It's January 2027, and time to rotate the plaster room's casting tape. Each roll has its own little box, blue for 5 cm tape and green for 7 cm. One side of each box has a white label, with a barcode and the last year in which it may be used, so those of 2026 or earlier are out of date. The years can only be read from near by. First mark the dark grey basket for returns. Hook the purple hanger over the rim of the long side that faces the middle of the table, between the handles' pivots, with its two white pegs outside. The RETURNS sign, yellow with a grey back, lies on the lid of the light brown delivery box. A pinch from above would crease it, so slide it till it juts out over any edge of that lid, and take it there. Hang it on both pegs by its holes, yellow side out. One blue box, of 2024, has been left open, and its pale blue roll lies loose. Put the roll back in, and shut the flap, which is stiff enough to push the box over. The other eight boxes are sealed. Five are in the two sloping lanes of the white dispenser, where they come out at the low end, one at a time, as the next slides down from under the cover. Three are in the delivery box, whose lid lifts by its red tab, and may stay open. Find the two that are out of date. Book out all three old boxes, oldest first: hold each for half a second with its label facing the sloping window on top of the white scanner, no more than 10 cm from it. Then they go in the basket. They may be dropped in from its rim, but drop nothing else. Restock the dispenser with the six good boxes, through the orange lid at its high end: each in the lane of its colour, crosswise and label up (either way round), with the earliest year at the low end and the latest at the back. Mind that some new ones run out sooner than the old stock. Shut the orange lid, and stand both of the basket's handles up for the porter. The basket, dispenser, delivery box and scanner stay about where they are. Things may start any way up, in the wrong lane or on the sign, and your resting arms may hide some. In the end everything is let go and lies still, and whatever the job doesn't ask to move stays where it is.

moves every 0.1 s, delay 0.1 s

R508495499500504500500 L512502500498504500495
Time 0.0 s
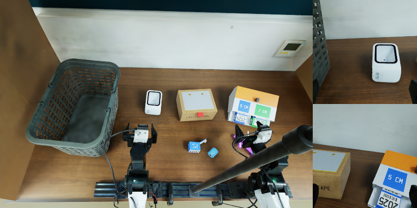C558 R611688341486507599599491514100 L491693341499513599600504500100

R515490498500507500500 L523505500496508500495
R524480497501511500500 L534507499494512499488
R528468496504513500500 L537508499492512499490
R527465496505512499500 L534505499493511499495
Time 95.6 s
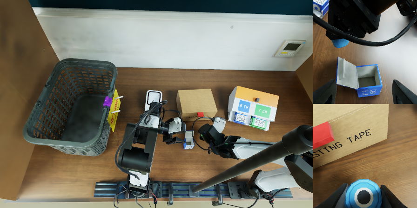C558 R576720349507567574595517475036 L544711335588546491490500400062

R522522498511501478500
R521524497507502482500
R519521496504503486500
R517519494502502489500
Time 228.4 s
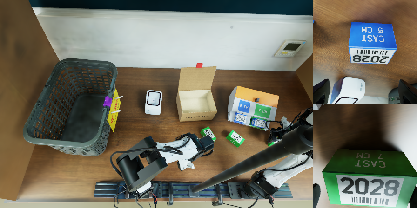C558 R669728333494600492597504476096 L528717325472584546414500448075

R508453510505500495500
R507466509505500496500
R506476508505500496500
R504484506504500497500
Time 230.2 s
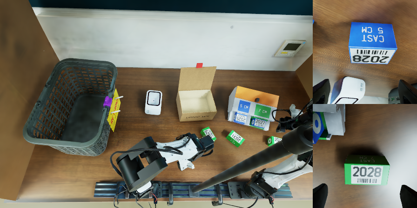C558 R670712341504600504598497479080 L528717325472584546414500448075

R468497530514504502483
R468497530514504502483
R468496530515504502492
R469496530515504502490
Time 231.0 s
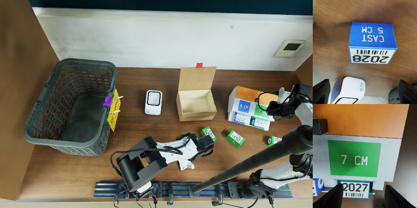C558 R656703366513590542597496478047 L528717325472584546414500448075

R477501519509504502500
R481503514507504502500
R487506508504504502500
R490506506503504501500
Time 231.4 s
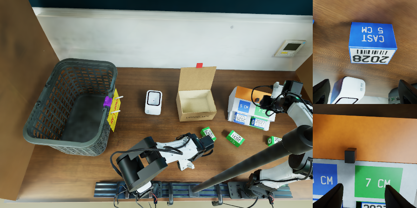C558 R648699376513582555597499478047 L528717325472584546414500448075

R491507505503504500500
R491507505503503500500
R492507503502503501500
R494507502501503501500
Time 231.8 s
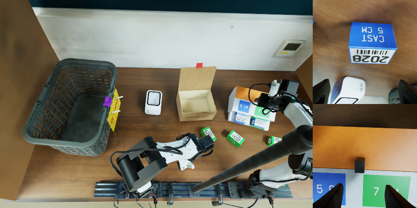C558 R646698379514579559597500477047 L528717325472584546414500448075

R494507503501503500500
R493507504502502500500
R494508502
R496511498
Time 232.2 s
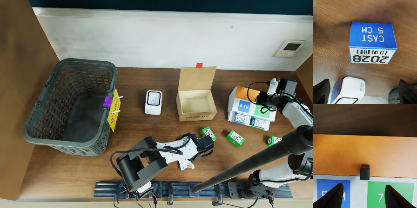C558 R645697382515577562597500476047 L528717325472584546414500448075

R497511497499503501500
R497511497
R497511497
R497510497
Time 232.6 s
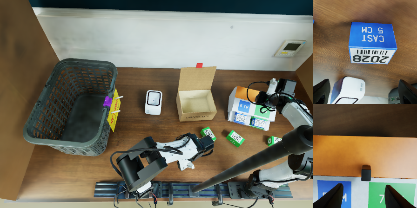C558 R644697382516576563597500476047 L528717325472584546414500448075

R498508497
R500504499
R500503499
hold
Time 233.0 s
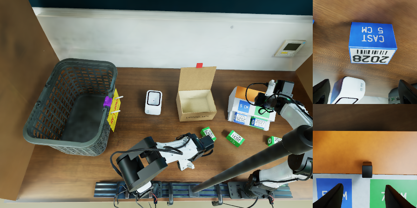C558 R644699381516577562597501474047 L528717325472584546414500448075

hold
hold
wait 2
R503506505
R507511510
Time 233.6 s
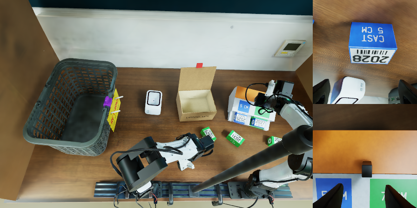C558 R644699381516577562596501474047 L528717325472584546414500448075

R508519513
R509526514496500501500
R508525515497500500500
R510521518
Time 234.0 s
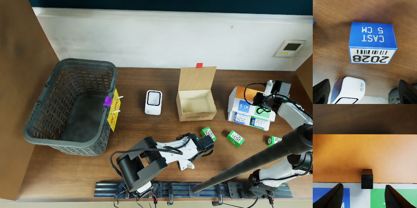C558 R645704385516577562596501474047 L528717325472584546414500448075

R509511514
R508505509
R507498508500500500495
R507497508501500500495
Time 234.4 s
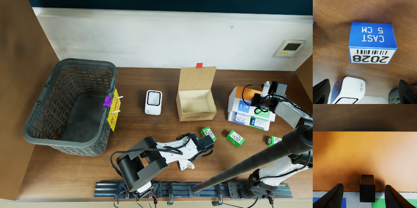C558 R645709387516578561596501474046 L528717325472584546414500448075

R507498507501500500495
R506501504499500500495
R503501503499500500495
R501500502500499500495
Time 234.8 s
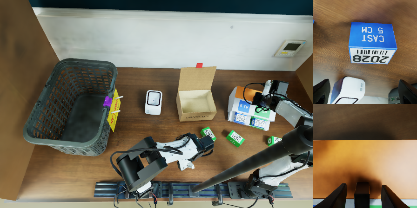C558 R647708389517577561596501472038 L528717325472584546414500448075

R499501499499499500495
R499501498499499500495
R499501499499500500495
R500500499500500500495
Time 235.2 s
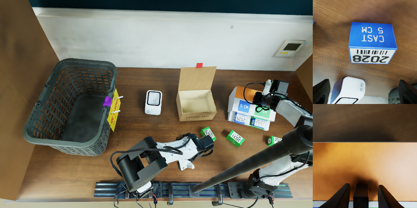C558 R647708389517577561596500473031 L528717325472584546414500448075

R500500500500500500495
R500500500500500500495
R500500500500500500495
R500500500500500500495
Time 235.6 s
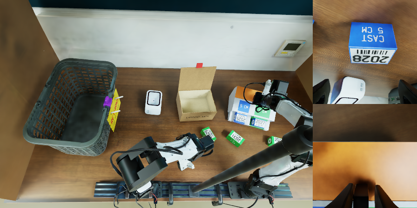C558 R647708389517577561596500473024 L528717325472584546414500448075

R500500500500500500495
R500500500500500500495
R500500500500500500495
R500500499500500500495
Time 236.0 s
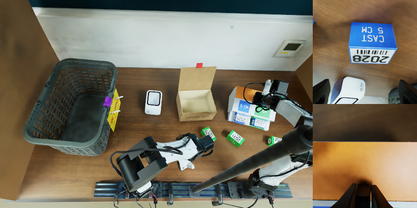C558 R647708389516577561596501473018 L528717325472584546414500448075

R501500499500501499495
R502500499500501499495
R502500499500501499495
R502493500497501500508
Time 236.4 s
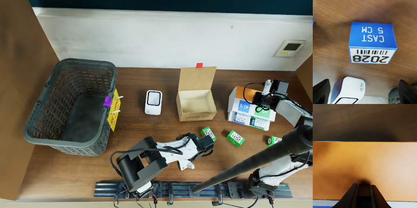C558 R647708389516577562597501474016 L528717325472584546414500448075

R502486500493501501500
R502479503491501502500
R503474505492501502500
R504473510494501502500
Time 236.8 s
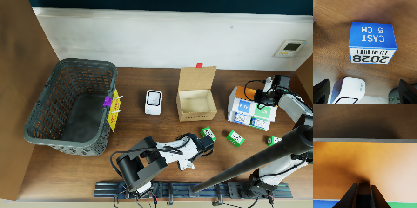C558 R647705388513584553597501475016 L528717325472584546414500448075

R505472514495502501500
R506472517496502501500
R507471521498502501500
R508470524500502500500
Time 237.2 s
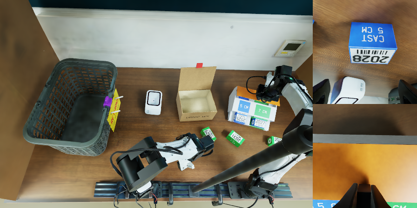C558 R647702389509592538597501475016 L528717325472584546414500448075

R509471527502502499500
R507480520503502499500
R504490512503502500500
R503495506
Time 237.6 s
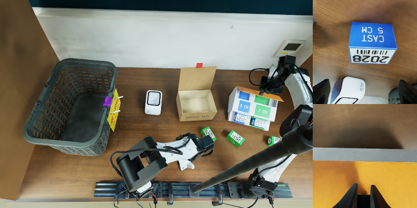C558 R649695395509592537597501475015 L528717325472584546414500448075

R502496506
R502496505502502500521
R502496505502502500521
R501499503501501500511
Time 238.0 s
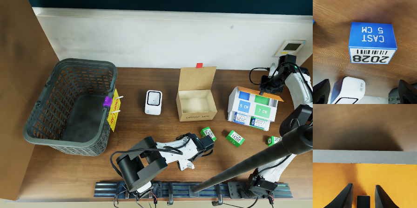C558 R649694395510592538597500474030 L528717325472584546414500448075

R501502501
R500503501
R500502501
R498493494
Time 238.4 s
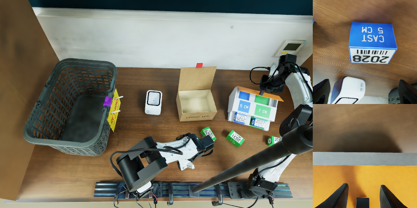C558 R649694396510592538596500473036 L528717325472584546414500448075

R496484487
R495475480
R493466475
R492472478507500498500
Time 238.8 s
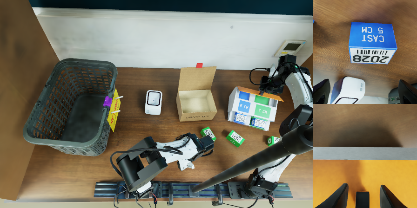C558 R649693393509593535596500473036 L528717325472584546414500448075

R491485481511499498500
R490504479511499498500
R489517477509499498500
R488520475509499498500
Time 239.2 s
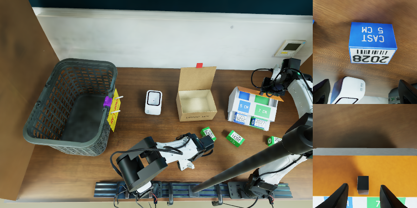C558 R648691390513587548596501473036 L528717325472584546414500448075

R488519475510498497500
R488518475511498497500
R488520474511498497500
R488522474511498497500
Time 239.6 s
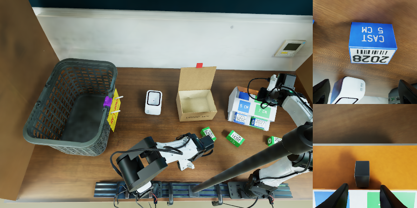C558 R646697386516579559596501473036 L528717325472584546414500448075

R488524474510498497500
R490516480505498498500
R491508485
R495501500
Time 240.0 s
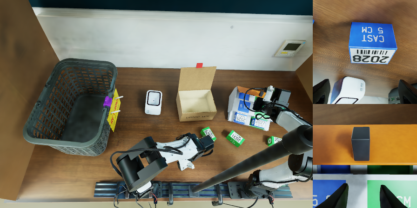C558 R645705380518571568596501473036 L528717325472584546414500448075

R497501510
R499500516
R500498521
R501485520
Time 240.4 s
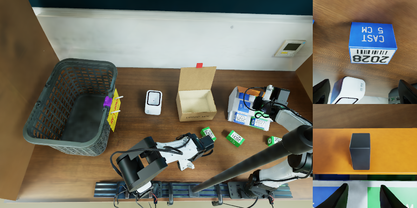C558 R645706383519571568596501473036 L528717325472584546414500448075

R502476517500499499500
R502472518
R502469521
R503475523
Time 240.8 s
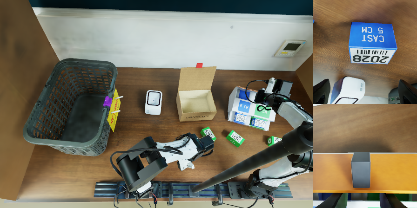C558 R648699390519571568596501473036 L528717325472584546414500448075

R503480525
R503486527
R502490527
R500494517
